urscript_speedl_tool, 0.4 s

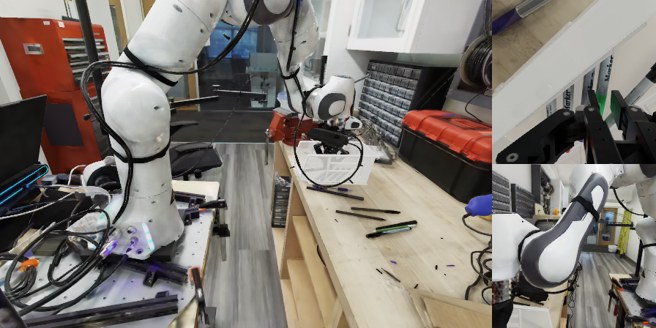R 336 433 839, 5 100 6, -74 0 67, 20. Camera 469, 1 45 89, 100 -2 0

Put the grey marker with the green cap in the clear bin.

speedl(in_tool([-0.023, -0.007, -0.182, -0.04, 0.00, 0.09]), a=5)
rq_move(199)
